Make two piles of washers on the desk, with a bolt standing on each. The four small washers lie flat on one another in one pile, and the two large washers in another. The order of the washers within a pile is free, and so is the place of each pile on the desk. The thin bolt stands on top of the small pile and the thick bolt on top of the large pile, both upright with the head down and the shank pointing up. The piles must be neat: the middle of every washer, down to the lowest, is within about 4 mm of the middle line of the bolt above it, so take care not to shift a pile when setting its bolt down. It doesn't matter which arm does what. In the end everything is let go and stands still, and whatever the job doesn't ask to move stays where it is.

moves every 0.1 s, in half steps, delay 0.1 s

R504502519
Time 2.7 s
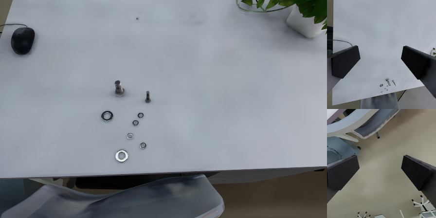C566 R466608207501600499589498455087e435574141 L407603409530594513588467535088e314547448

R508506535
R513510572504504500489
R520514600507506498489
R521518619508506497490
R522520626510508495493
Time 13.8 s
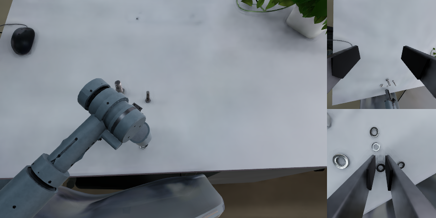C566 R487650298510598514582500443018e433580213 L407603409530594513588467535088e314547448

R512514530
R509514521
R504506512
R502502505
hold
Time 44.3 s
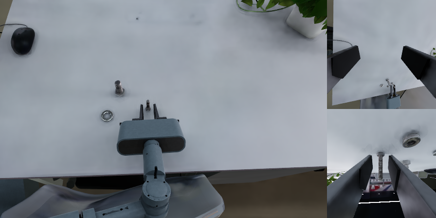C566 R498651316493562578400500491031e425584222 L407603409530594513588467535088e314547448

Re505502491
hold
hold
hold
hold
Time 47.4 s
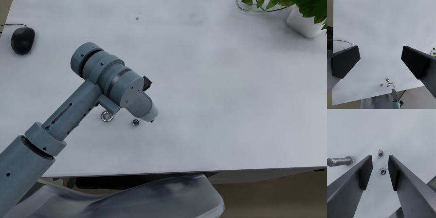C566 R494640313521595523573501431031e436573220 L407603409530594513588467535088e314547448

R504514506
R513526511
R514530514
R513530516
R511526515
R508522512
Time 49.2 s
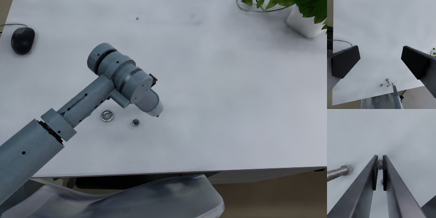C566 R497644318521595524573501432008e435570224 L407603409530594513588467535088e314547448

R441476424
R441476424500502500492
R453486439
R467492457
R487506482
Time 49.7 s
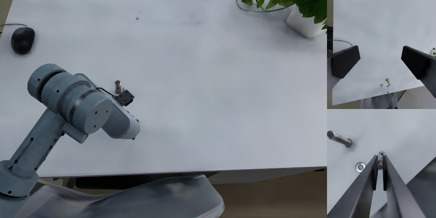C566 R484637301522595523572500431008e434582206 L407603409530594513588467535088e314547448

R506516502
R508514507
R505508508
R502504505
hold
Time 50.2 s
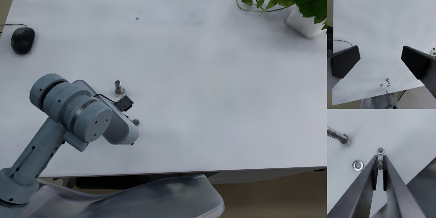C566 R484640300521595523572501431008e433583204 L407603409530594513588467535088e314547448

hold
hold
R506506507
R512512513
R517516517
R518518520
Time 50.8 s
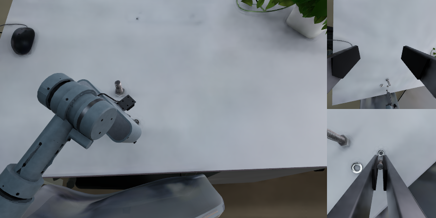C566 R486643302521595522572500431008e433583206 L407603409530594513588467535088e314547448

R517516517
R513514516
R510512512
R507508509
R505504504
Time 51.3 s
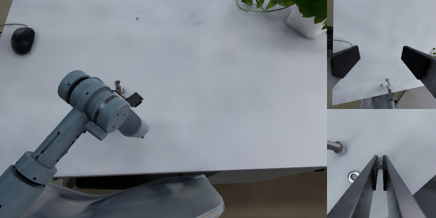C566 R489647306521595522572500431008e433581211 L407603409530594513588467535088e314547448

hold
R500502500500500500520
R499500502500500500520
R500500500500500500509
hold
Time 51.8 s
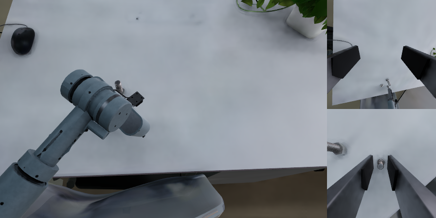C566 R490647306521595523572500431027e433580211 L407603409530594513588467535088e314547448

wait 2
R497486497
R492470493
R495438496500494500500
R501410503500490500500
R513392522501488498506
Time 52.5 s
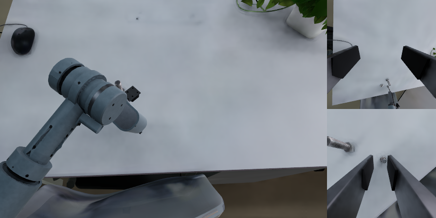C566 R488637306520595523574501433027e435578212 L407603409530594513588467535088e314547448

R518386537501486498506
R504398557501484498500
R488414575501482498500
R456466571500482500500
R434510560502484501500
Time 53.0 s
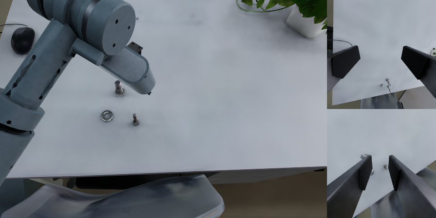C566 R489613319518595526583499444032e441566221 L407603409530594513588467535088e314547448

R428562530500484500506
R434592505500484500506
R455600500499486502500
R477592504499490502500
R490568509
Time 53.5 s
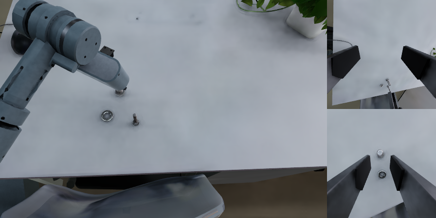C566 R473631325513595529590501457038e434573222 L407603409530594513588467535088e314547448

R498546512
R500524511
R502512507
R501504503
hold
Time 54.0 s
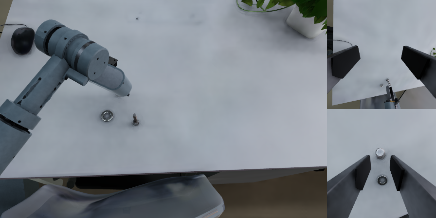C566 R473640327513595528591501458038e432574224 L407603409530594513588467535088e314547448

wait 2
R503514508
R508526514
R506530517
R507530520
R504526517
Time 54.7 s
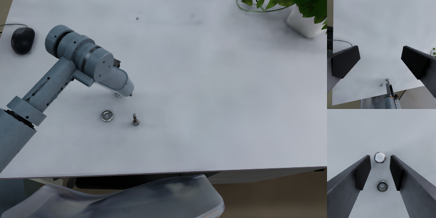C566 R475646330513595528591500458038e430573227 L407603409530594513588467535088e314547448

R504520512
R503512508
R500508504
R499504502500500500471
R500500500500500500471e510492497
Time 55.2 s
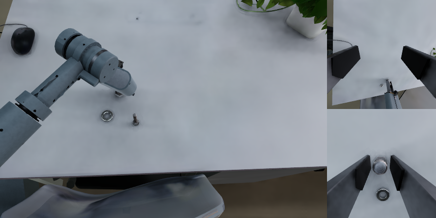C566 R476650332513595528591501458030e429571231 L407603409530594513588467535088e314547448

R500500500500500500487e510492497
R504500500500500500492
R500500500500500500492
R500500500500500500492
hold
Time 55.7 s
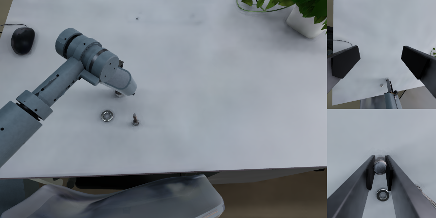C566 R476650332512595528591501458018e430570230 L407603409530594513588467535088e314547448

hold
hold
hold
R496484494
R494466487
R479462449
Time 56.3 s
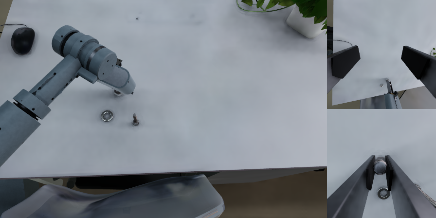C566 R474647332512595528591501458018e431571228 L407603409530594513588467535088e314547448

R463466411501502498490
R455478388498504499490
R454480386
R463486407501502498490
R472492427
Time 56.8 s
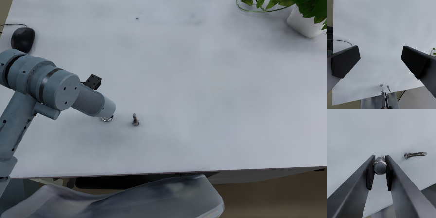C566 R465638309514595528590500456018e433582206 L407603409530594513588467535088e314547448

R488504465
R500516494
R502514507
R502508507
R502504505
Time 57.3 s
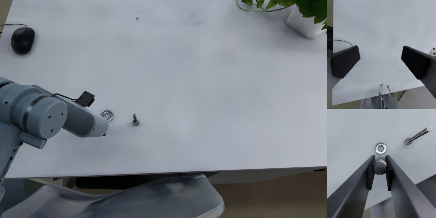C566 R463641302514595527589500455018e433585197 L407603409530594513588467535088e314547448

hold
hold
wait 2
R505506510
R510512519
R513516527
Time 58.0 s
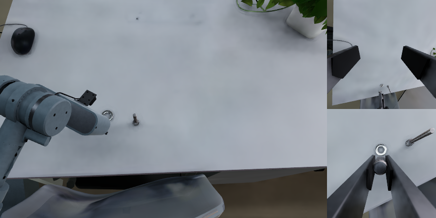C566 R464642303514595527589500455018e432585199 L407603409530594513588467535088e314547448

R516520530
R515518529
R512514526
R510510519
R506506513
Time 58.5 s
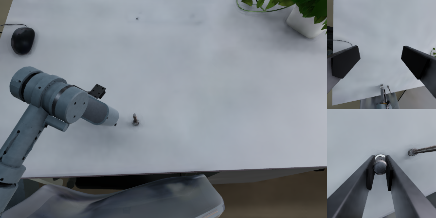C566 R467647310514595527589500455018e432584206 L407603409530594513588467535088e314547448

R503504508
R502502505
R502502501500500500519
R500500500500500500519
R500500500500500500509
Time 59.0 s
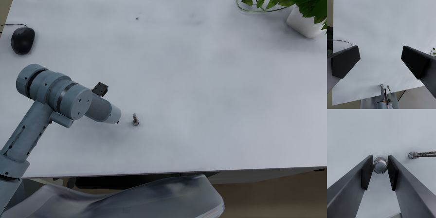C566 R468647312514595527589500455032e432583207 L407603409530594513588467535088e314547448

hold
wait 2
R498488493
R494474487
R489444479
R486422469
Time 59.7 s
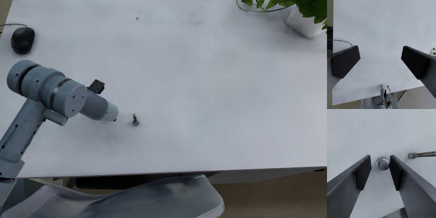C566 R466643311514595528590500456037e432583206 L407603409530594513588467535088e314547448

R490416475
R493422478
R497444486
R498464493
R499482497
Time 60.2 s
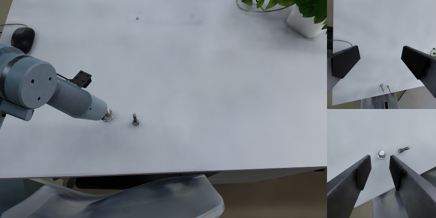C566 R464625305514595528590500456037e437580203 L407603409530594513588467535088e314547448

R500494500
hold
hold
hold
hold
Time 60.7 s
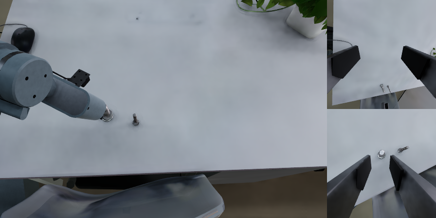C566 R464623305514595528590500456037e437579203 L407603409530594513588467535088e314547448

hold
hold
hold
hold
hold
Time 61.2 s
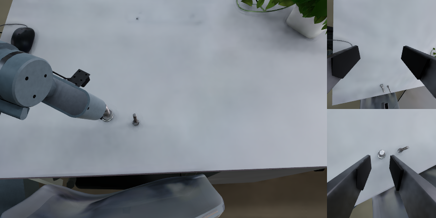C566 R464623305514595528590500456037e437579203 L407603409530594513588467535088e314547448

hold
hold
hold
hold
hold
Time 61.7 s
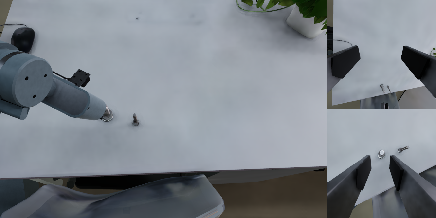C566 R464623305514595528590500456037e437579203 L407603409530594513588467535088e314547448

done
